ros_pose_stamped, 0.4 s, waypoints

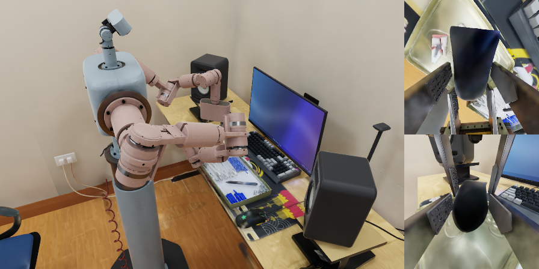R 436 117 100, 55 79 -26, 82 -57 -1, 56. L 464 150 102, 1 1 -100, 77 -64 0, 62. Camera -72 -994 953, 31 76 -56, 93 -38 0
right_pose: {position: {x: 0.4360, y: 0.1170, z: 0.1005}, orientation: {x: -0.706, y: -0.364, z: -0.537, w: 0.285}}
right_gripper: {position: 0.0565}
left_pose: {position: {x: 0.4642, y: 0.1497, z: 0.1020}, orientation: {x: -0.906, y: -0.422, z: -0.007, w: 0.002}}
left_gripper: {position: 0.0623}

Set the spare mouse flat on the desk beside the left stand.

right_pose: {position: {x: 0.4355, y: 0.1174, z: 0.1004}, orientation: {x: -0.705, y: -0.366, z: -0.536, w: 0.285}}
right_gripper: {position: 0.0502}
left_pose: {position: {x: 0.4646, y: 0.1494, z: 0.1020}, orientation: {x: -0.906, y: -0.423, z: -0.008, w: 0.002}}
left_gripper: {position: 0.0466}
